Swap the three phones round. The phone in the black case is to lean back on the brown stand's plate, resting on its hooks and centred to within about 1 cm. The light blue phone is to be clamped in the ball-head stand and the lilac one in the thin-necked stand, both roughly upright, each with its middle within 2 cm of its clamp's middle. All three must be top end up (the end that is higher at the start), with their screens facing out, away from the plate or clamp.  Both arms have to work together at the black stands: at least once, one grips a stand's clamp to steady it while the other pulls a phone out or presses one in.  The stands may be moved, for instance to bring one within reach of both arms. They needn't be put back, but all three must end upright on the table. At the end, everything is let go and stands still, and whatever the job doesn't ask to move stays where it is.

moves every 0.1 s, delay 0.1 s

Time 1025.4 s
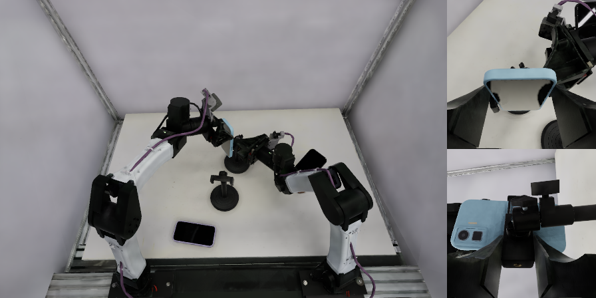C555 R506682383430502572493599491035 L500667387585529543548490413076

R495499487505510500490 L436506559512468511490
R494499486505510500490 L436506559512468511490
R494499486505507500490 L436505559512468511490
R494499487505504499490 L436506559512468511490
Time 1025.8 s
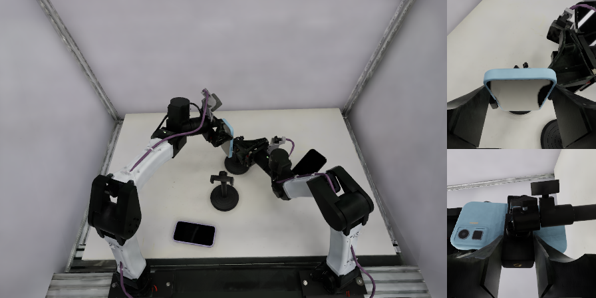C555 R506682382440502580492599491035 L500667387585530543548489413076

R494499487505500499490 L437505559513468511490
R494499487505498499490 L437505559513468511490
R494499487505498499490 L437505559513468511490
R494499487505497499490 L437505559513468511490
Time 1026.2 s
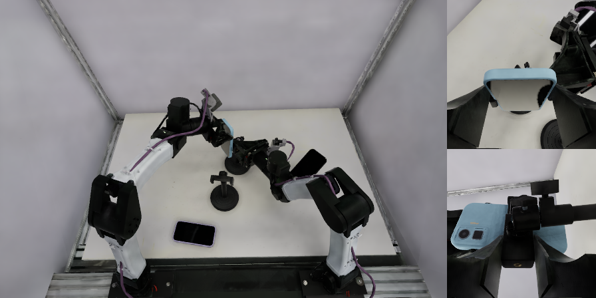C555 R506682382443502582492599492035 L500667387585530543548489413076

R493499487505497499490 L437505559513468511490
R494499487505497499490 L437505559513468511490
R494499487505497499490 L437505559513468511490
R492499487505501499490 L437505559513468511490
R491499486505505499490 L437505559513468511490
R492499486505505499490 L437505559513468511490
R492499487505503499490 L437505559513468511490
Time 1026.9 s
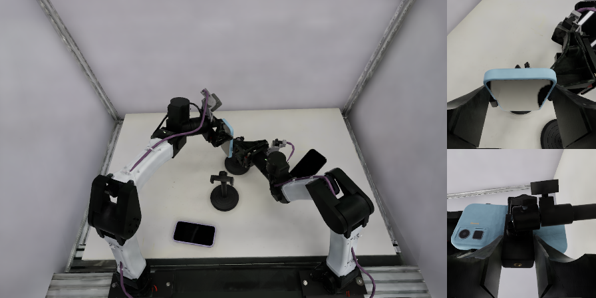C555 R506682382446502584492599492035 L500667387585530543548489413076

R491499487506499499490 L437505559513468511490
R491499487506498499490 L437505559513468511490
R491499487506497499490 L437505559513468511490
R491499487506497499490 L437505559513468511490
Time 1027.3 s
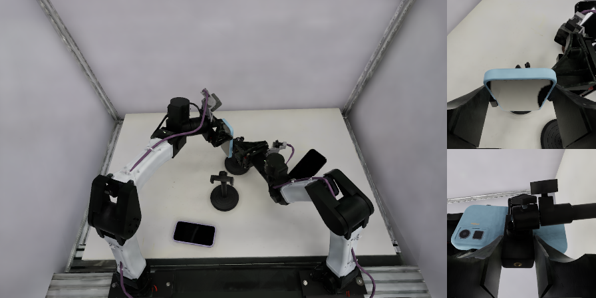C555 R506682382449503586492599492035 L500667387585530543548489413076

R491499487506497499490 L437505559513468511490
R491499487506497499490 L437505559513468511490
R494499489506492499490 L437505559513468511490
R497499492506487499490 L437505559513468511490
R499499494506481499490 L437505559513468511490
R501499496506477499490 L437505559513468511490
R503498498506476500490 L437505560513468511490
R504499500506476501490 L437505560513468511490
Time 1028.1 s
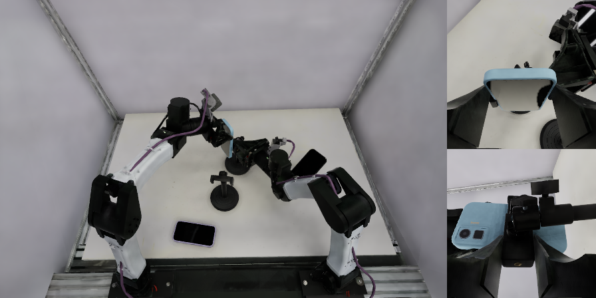C555 R506682382437503578493599490035 L500668387585530543548489413076

R505499502506476501490 L437505560513468511490
R505499504506476501490 L437505559513469511490
R507499506506475501490 L438505558513469511490
R510499507506475501490 L438505557512470511490
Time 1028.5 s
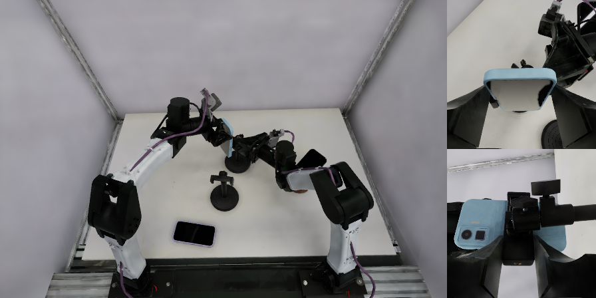C555 R507682385423503564494599489035 L499668388584530545549490414076

R512499511506473501490 L439505556512470511490
R514499513506471501490 L441505554512471510490
R506499514505477501490 L442505553512472510490
R499500512505483501490 L443505551511473510490
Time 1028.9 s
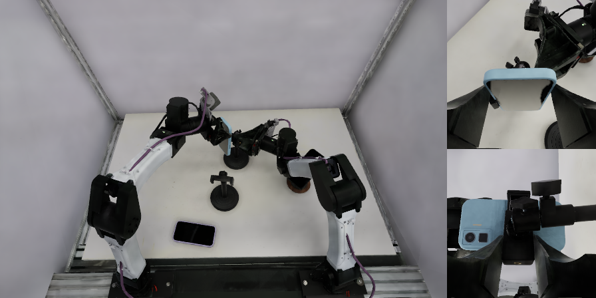C555 R506682389411502546495599488035 L498667390583530548552491415076

R493500510505491501490 L445506548510475510490
R489500511505494501490 L448505546510476510490
R486500512505496501490 L451505544510477509490
R485500514505497501490 L452505543510477509490
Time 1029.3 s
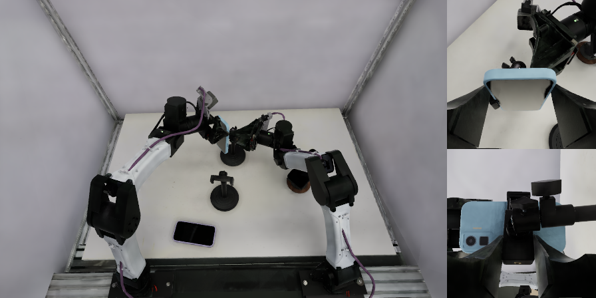C555 R502682392408501539496599487035 L496667391581530550555492417076

R484500516506498501490 L452505542510477509490
R483500518506500501490 L454505541510478509490
R481501518506500501490 L458505538509480509490
R479501518506501501490 L462505534509482509490
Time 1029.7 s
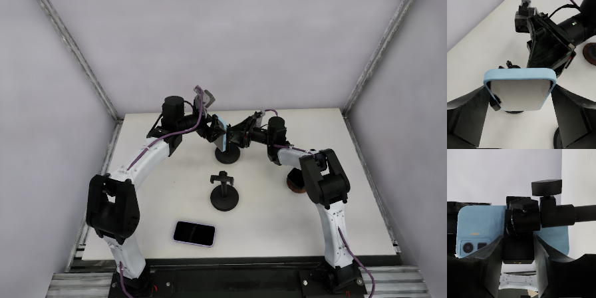C555 R496682395407501536496599487035 L492668394578531555559494420076

R479501521506501501490 L467505531508484508490
R480502523506501501490 L470504528508485507490
R481502524506501501490 L472504526507486507490
R481502525506501501490 L473504526507486507490
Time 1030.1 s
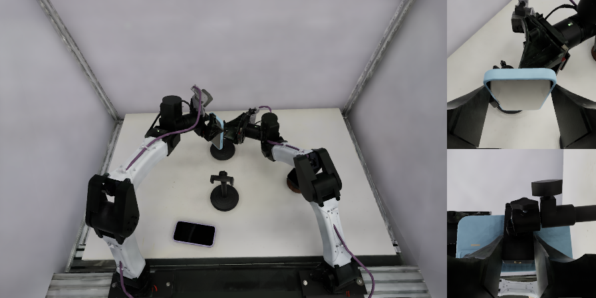C555 R491682400407501536496599487035 L490668396575531558562496422076

R483502525505501501490 L476504524506487506490
R485502525505502501490 L480504520505488505490
R489502522505504501490 L485504517504490504490
R492502521505505501490 L489504513503492503490
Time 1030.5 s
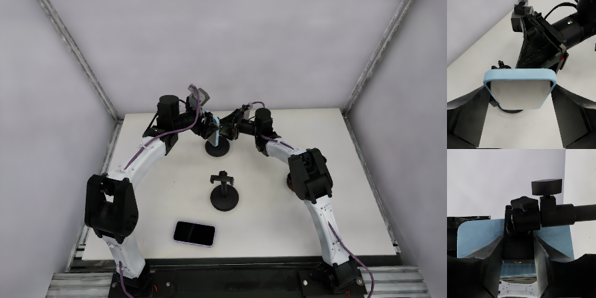C555 R486682404405501532496599487035 L485668399571532563566501425076

R494502521505505501490 L491503511502493502490
R494502521505506501490 L492503510502494502490
R494502521505506501490 L494504508501496501490
R496503521505506501490 L497504506501497500490
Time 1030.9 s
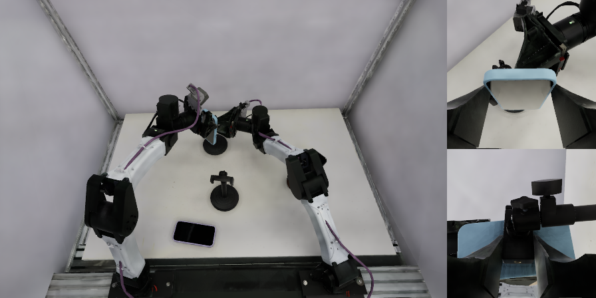C555 R483682407405501531497599487035 L483668401567532567569504428076

R497503520506506501490 L498503505
R499503518506507501490 L499504504
R501503516506507501514 L501504502
R502503515506507501513 L502504501
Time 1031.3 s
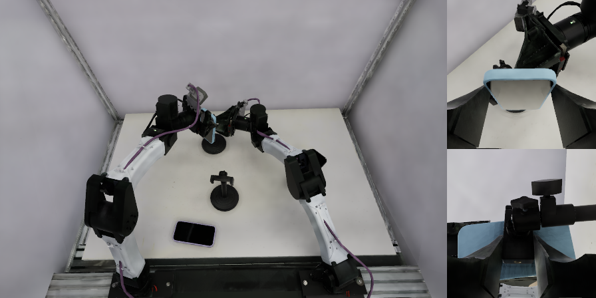C555 R482682408405501531497599486035 L482668402566532568571505429076

R502503515506507501512 L502504501
R504505518505508501500 L502504501
R505507519505509501500 L503504500
R505507519505509501500 L503504500
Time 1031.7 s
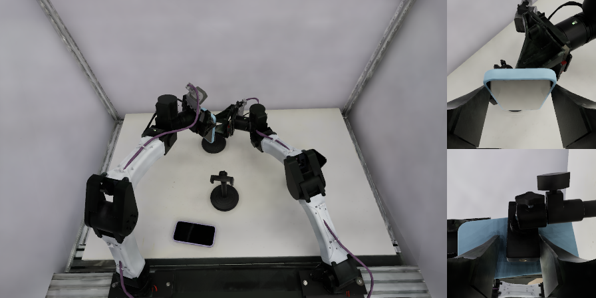C555 R481681407404500529496599488047 L482668402566531569571506430076

R505507519504509501500 L503504500
R505506520504509501500 L503504500
R506505521504509501500 L503504500
R506505521504509501500 L503504500
R506505521505509501500 L503504500
R506506520505508501500 L503505499
R505506519505508501500 L502505498
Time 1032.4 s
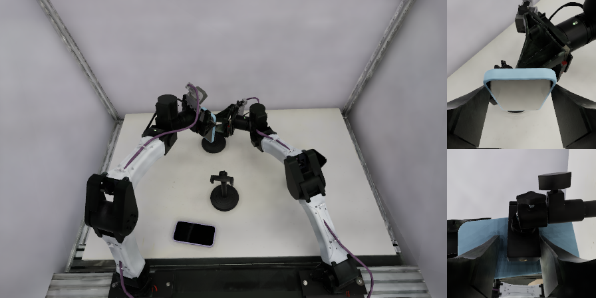C555 R481681408405500530496599487047 L482668403566530569571506430076

R505506519505508501500 L502505498
R505507518504508501500 L502505498
R505507518504508501500 L502506497
R505507518505508501500 L502505498
R505507518504508501500 L502505498
R505507519504508501500 L502506498
R505507518504508501500 L502505498
R505507518505508501500 L502506498
R505507518505508501500 L502505497
R505507518505508501500 L502505497
R505507518505508501500 L501506498
R505507518505508501500 L501506497
R505507518504508501500 L502505497
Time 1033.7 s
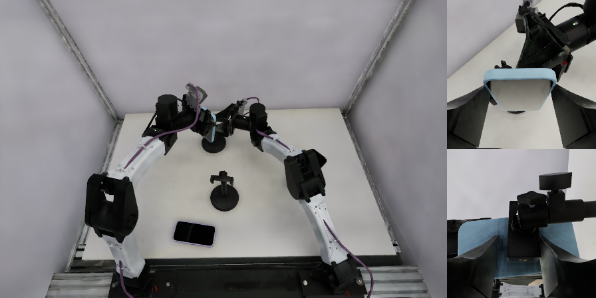C555 R481680408405500530496599488047 L482667403565530569571506430076

R505506517504508501500 L502505497
R506506515503507500500 L502506496
R506506514502507500500 L502506496
R506506514502507500500 L503505495
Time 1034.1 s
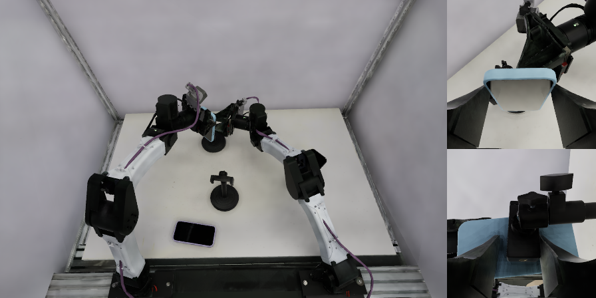C555 R481681408405499530496599489047 L482668404565530570572506431076

R506506514502507500500 L502505495
R506506514502507500500 L502505495
R506506514502507500500 L502505496
R506506513502507500500 L503506495497501500490
R505506512501506500500 L502506495497501500490
R504505510500505499500 L502506494496501500490
R504505508500504499500 L502506494496501500490
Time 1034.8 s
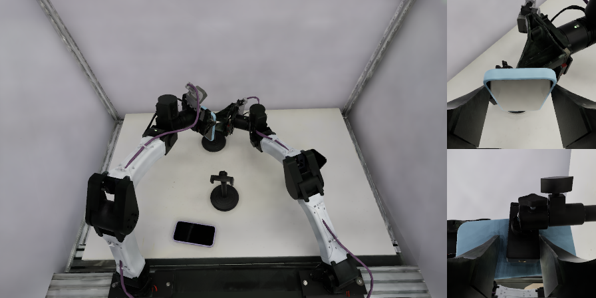C555 R481681410405498532495600492047 L482667404565529571572507431076

R504505507499504499500 L502506493496501501490
R504505507499504499500 L502506493496501501490
R504505507499503499500 L502506493496501500490
R504508507499503499513 L495505486496502500490
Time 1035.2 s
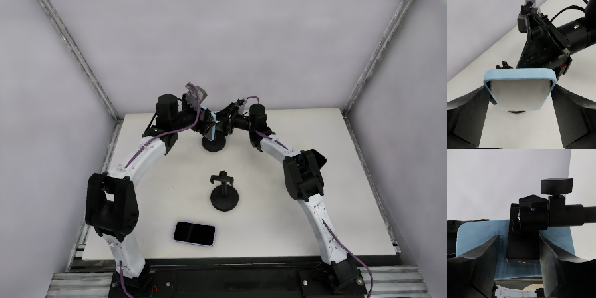C555 R481681410405497533495600493047 L482667404565529571572507431076

R504511507499503499513 L490504479496502500490
R503511506498503499510 L483503474495508499490
R503513505497503499500 L477493470495514498490
R505513505497507499500 L475479471497521495490
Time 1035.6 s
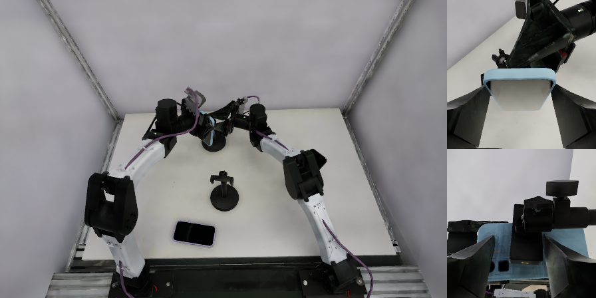C555 R481680410406496533494600494060 L478673402566532568571504430076

R508513506496512499500 L477475469496527494490
R510513505495515498500 L484477466494530494490
R511506504495516498500 L492478466494531494490
R510490504498515499500 L497484467493529495490
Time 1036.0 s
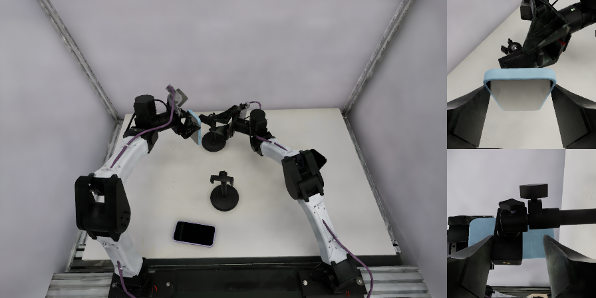C555 R482686411409498541494600492061 L468667400576528559561503420076

R510489504499515499500 L507500470490524496490
R510489503499514499500 L512511473487519496490
R509488501499513499500 L516513476487516497490
R507488501500510499500 L514508479489512497490
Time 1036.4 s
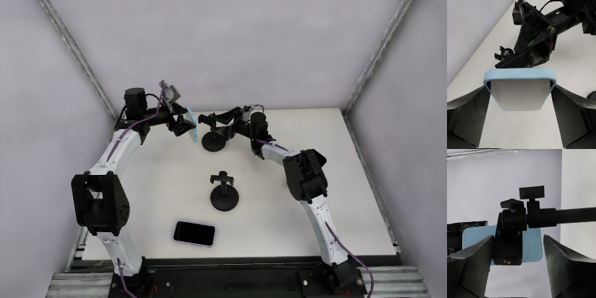C555 R484686412414500551494599491060 L467664398585526546547503412076

R506487501500510500500 L511501480491510497490
R505487500500511500500 L509498479492508497490
R501487498500509499500 L508498479492508497490
R497485497500506500500 L508498480492507498490
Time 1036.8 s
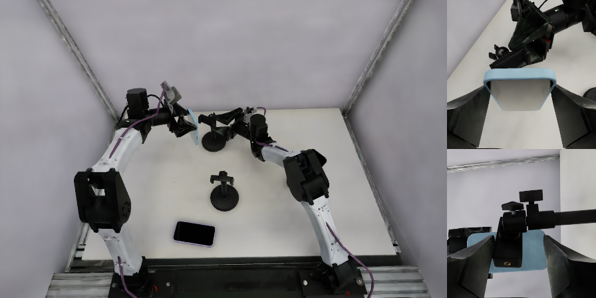C555 R485686413419500558494599491060 L468666398587526543544501410076

R497485497501504500500 L508498480492507498490
R500487498 L508498481492507498490
R504487499 L507498481492507498490
R505488499 L508498481492507497490
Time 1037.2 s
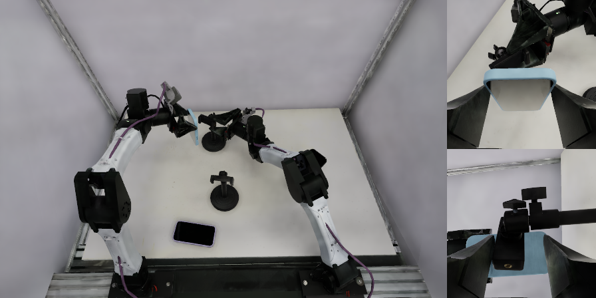C555 R483685413420500561493599492060 L468665398587526542543502410076

R505488498 L508499481491506497490
R504487498 L508500481491506497490
R505488498 L507500481491506497490
R504488498 L508499481491506498490
R504488498 L507499481491506498490
R504488498 L507499481491506497490
R504488498 L508499481491506497490
R504488498 L507499481491506497490
R504489498 L507499481491506498490
R503492498 L507499481492506498490
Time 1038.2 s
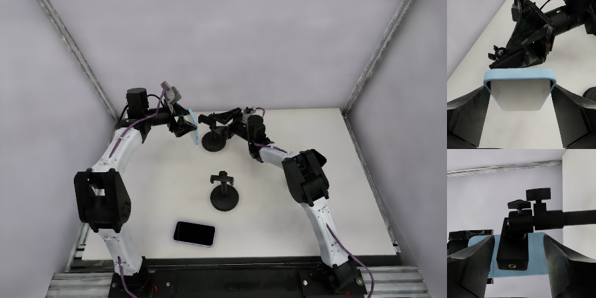C555 R484683413421499561493599493060 L468665398587526542543502410076

R502499499 L507499481491506497490
R502506500497500498500 L508499481491506497490
R501510500497500498500 L507499481491506497490
R501510500497500498500 L507499481492506497490
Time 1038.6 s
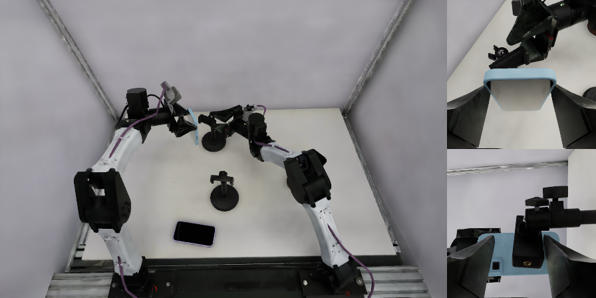C555 R484680412421497562492600495060 L468665398587526542543502410076

R501509500497500498500 L507499481492506498490
R501509500497500498500 L507499481492506498490
R501509500497500499500 L507499481492506497490
R501509500497500499500 L508499481491506497490
R501509500497500499500 L508499481491506497490
R501509500497500499500 L507499481492506497490
R501509500497500499500 L507499481492506498490
R501509500497500499500 L507499481492506498490
R501508500497500499500 L507499481492506497490
R501506500 L508499481491506497490
R501504500 L507499481491506497490
R501503500 L507499481492506497490
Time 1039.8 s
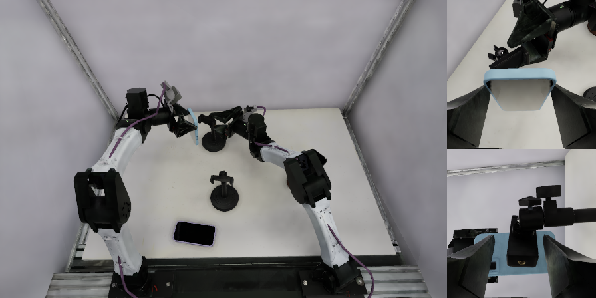C555 R484682412421499562494600493060 L468665398587526542543502410076

L508499481492506498490
L508499481492506498490
L507499481492506497490
L507499481491506497490
R499503501 L507499481491506497490
R498506500 L508499481492506497490
R498509500 L507499481492506498490
R498509501 L507499481492506498490
R498508501 L507499481492506497490
R499508501 L507499481491506497490
R499508501500500500460 L508499481491506497490
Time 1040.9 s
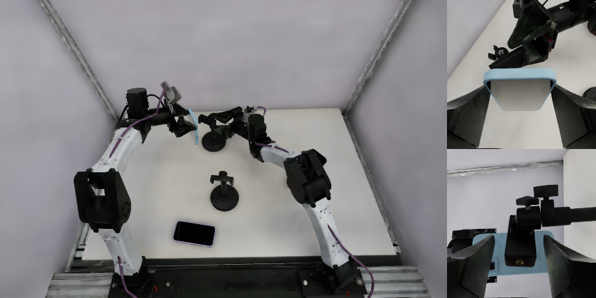C555 R484682412421500562494600492060 L468665398587526542543502410076

R498508501500500500460 L507499481492506497490
R498508501499500500460 L507499481492506498490
R498506501500500500465 L507499481492506498490
R498506501500500500465 L507499481492506497490
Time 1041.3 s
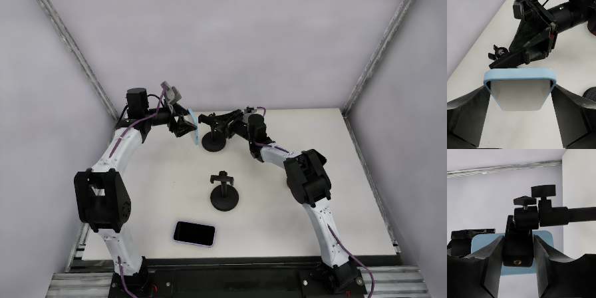C555 R484683412421500562494599492035 L468665398587526542543502410076

R498506501500500500465 L507499481491506497490
R498506501 L507499481491506497490
R499506501 L507499481492506497490
R499504501 L507499481492506497490
R499501501 L508499481492506498490
R499501501 L508499481492506498490
R499501501 L507499481492506497490
R499501502 L507499481491506497490
R499501502 L508499481491506497490
R499501502 L507499481492506497490
R499501501 L507499481492506497490
R499501502 L508499481492506498490
R499501501 L508499481492506498490
R499501501 L507499481492506497490
R499501501 L507499481491506497490
R499501502 L507499481491506497490
R499501502 L507499481492506497490
R499501501 L507499481492506498490
L508499481492506498490
L507499481492506497490
R499501501 L507499481491506497490
R499501501 L507499481491506497490
L508499481492506497490
L508499481492506497490
L508499481492506498490
L507499481492506498490
L507499481492506497490
L507499481491506497490
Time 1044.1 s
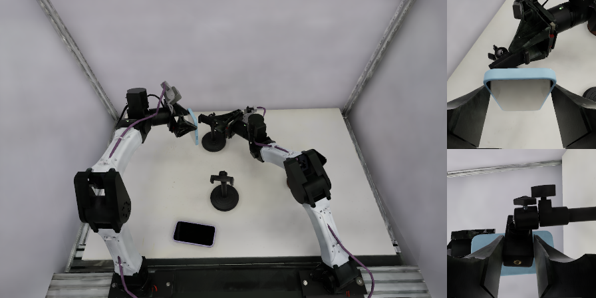C555 R484683412421501562494599492035 L468665398587526542543502410076

L508499481491506497490
L507499481492506497490
L507499481492506498490
L515502486491505498490
L522504491489504498490
L528506496488502498490
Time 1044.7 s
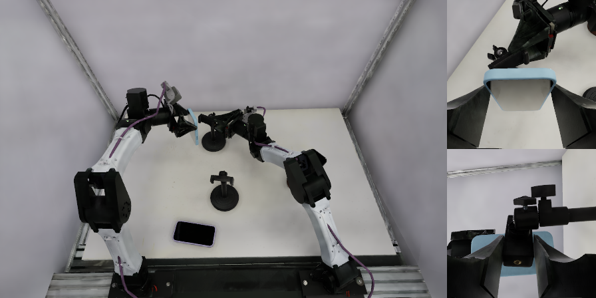C555 R484683412421501562494599492035 L469665398587526542543502410076

L531508501488500499490
L526507502489499499490
L520504504490499499490
L515500505492500499490
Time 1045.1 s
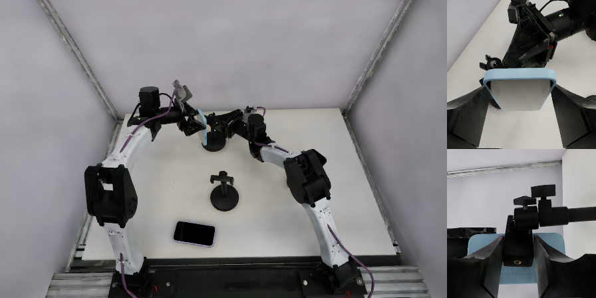C555 R484683412421500562494599492035 L477668401587528540543498410076

L513499506494501499490
L512499505495501499490
L511501505495501500490
L510501501495501500490
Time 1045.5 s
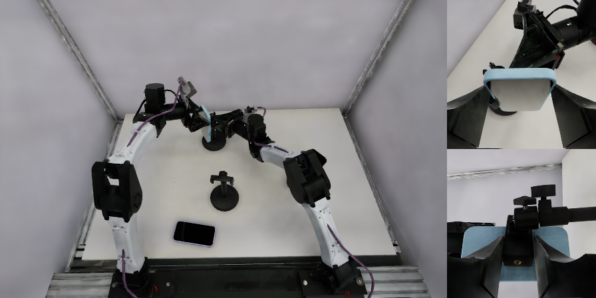C555 R484683414423500564494600493035 L480669406587528541544496410076

R498500497 L509500498495502500490
R496500495500496500490 L507501494496502500490
R495500494500496500490 L505500493496502500490
R495500493500496500490 L501501497497499502490
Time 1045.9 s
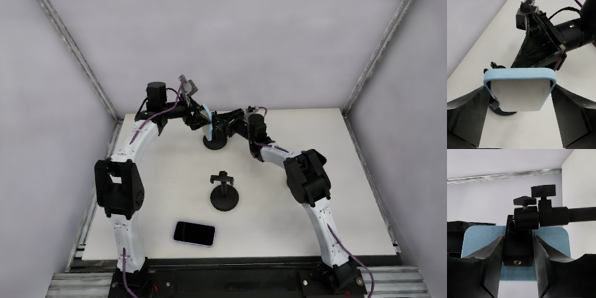C555 R485683414424500565494600493035 L481669407587528541544495410076

R495500493500496500490 L497501501498497503490
R495500493500496500490 L494501504498495504490
R495500493500496500490 L492501506499495504490
R495500493500496500490 L490501508499494505490
R495500494500496500490 L492501507500495504490
R495500494500496500490 L489502509500494505490
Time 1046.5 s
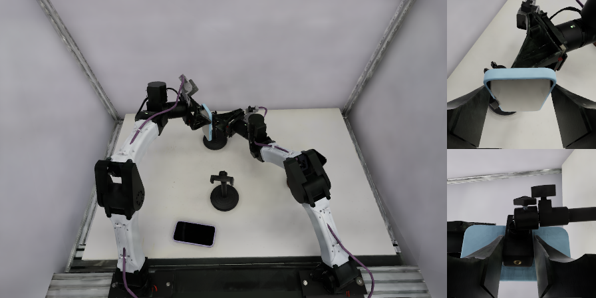C555 R485683415424500565494600493035 L481669407586529541545495411076

R496500494500496500490 L487502511501493505490
R496500494500496500490 L485502513502492506490
R496500494500496500490 L484502514502491506490
R496500494500496500490 L484502514502491506490
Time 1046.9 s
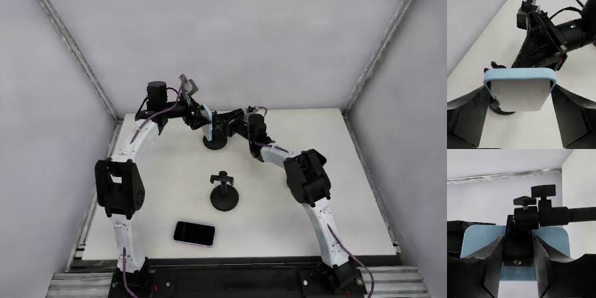C555 R485683415424500565494600493035 L481669407586529542545495411076

R496500494500496500490 L484502514502491506490
R496500494500496500490 L484502514502491506490
R496500494500496500490 L484502514502491506490
R496500494500496500490 L484502514502491506490
R495500494500496500490 L484502514502491506490
R496500494500496500490 L483502514502491506490
R496500494500496500490 L484502514503491506490
R499500486500496500490 L484502514502491506490
R502499478500496500490 L484502514502491506490
R507500471500496500490 L484502514502491506490
R512500466499495499490 L482503515503491506490
R514500464498494498490 L478503517503490506490
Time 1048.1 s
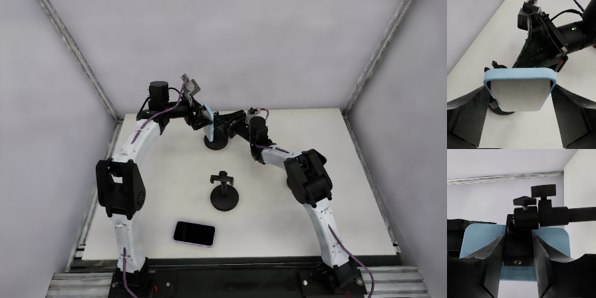C555 R487682413426498568492600495035 L483669406587529540543494410076

R514500464498492498490 L473502521504489506490
R516499464499492498490 L470501524505487506490
R518499464500491498490 L466500528507486507490
R519498463500491498490 L462500531508484508490
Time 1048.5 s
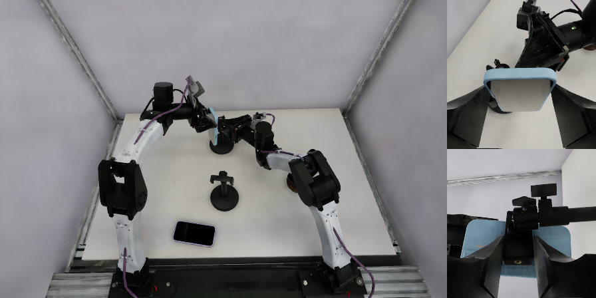C555 R493683407428499569492599493035 L487669403589529534538489408076

R519498463500491498490 L460500533508483508490
R519498462500490498490 L459500534508483508490
R521498463500491498490 L459500534508483508490
R515498464500496498490 L459500534509483508490
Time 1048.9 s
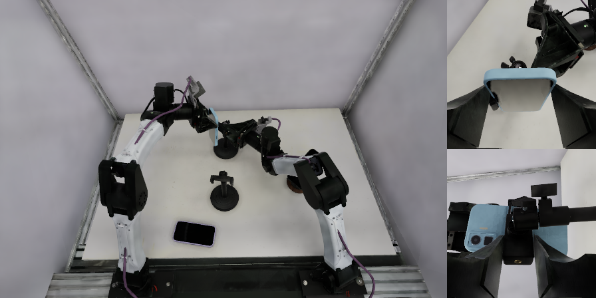C555 R497683401427499569492599493035 L488669402590529533537489408076

R509498465500501498490 L457500536509482508490
R502498467500506498490 L452500540510480509490
R498498472500511499490 L447500545511478509490
R493498474500513499490 L444500547512477510490
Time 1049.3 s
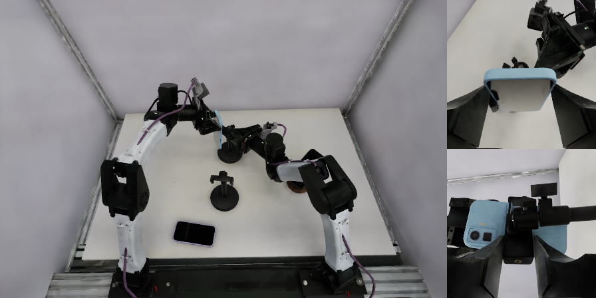C555 R501683396432499573492599493035 L492669399592528527532485406076

R491498475500514499490 L443500549512477510490
R489498475500514498490 L443501550513476510490
R488498475500514498490 L443501550513476510490
R487498476500513498490 L443500550513476511490
